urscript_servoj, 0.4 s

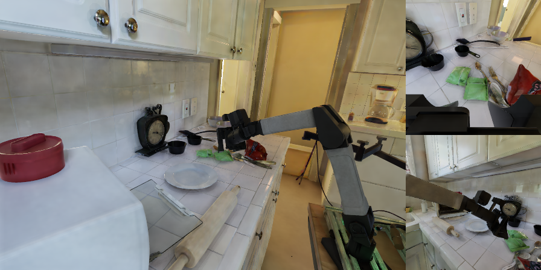R joints -43 116 93 -11 24 15, 364 -426 70, 27 -82 -50, -95 -31 0, 74. Camera 492 520 450, -1 -95 -31, -100 0 6
servoj([-0.7570, 2.0255, 1.6287, -0.1841, 0.4246, 0.2650])
rq_move(0)

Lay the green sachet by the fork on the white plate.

servoj([-0.7659, 2.0552, 1.6255, -0.1774, 0.4386, 0.2678])
